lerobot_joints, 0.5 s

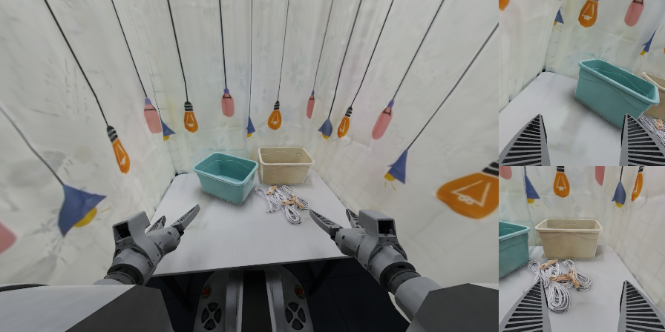R joints -143 3 8 -167 4 -25 6, 214 -261 178, 93 -1 -37, 0 -100 2, 119. L joints 141 -18 -9 -167 -16 31 -10, 214 265 172, 93 2 -37, 14 -94 30, 119. Base. Camera -119 26 591, 84 -1 -55, 0 -100 1
{"right_j1.pos": -143.1, "right_j2.pos": 3.3, "right_j3.pos": 8.5, "right_j4.pos": -166.8, "right_j5.pos": 3.6, "right_j6.pos": -25.5, "right_j7.pos": 6.0, "right_grip.pos": 99, "left_j1.pos": 140.5, "left_j2.pos": -17.5, "left_j3.pos": -9.3, "left_j4.pos": -166.6, "left_j5.pos": -16.2, "left_j6.pos": 30.8, "left_j7.pos": -10.4, "left_grip.pos": 99, "forward.pos": 0.0, "left.pos": 0.0, "turn_left.pos": 0.0}

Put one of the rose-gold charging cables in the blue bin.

{"right_j1.pos": -143.1, "right_j2.pos": 3.3, "right_j3.pos": 8.5, "right_j4.pos": -166.8, "right_j5.pos": 3.6, "right_j6.pos": -25.5, "right_j7.pos": 6.0, "right_grip.pos": 99, "left_j1.pos": 140.6, "left_j2.pos": -17.5, "left_j3.pos": -9.3, "left_j4.pos": -166.6, "left_j5.pos": -16.2, "left_j6.pos": 30.8, "left_j7.pos": -10.4, "left_grip.pos": 99, "forward.pos": 23.1, "left.pos": 11.1, "turn_left.pos": -0.4}
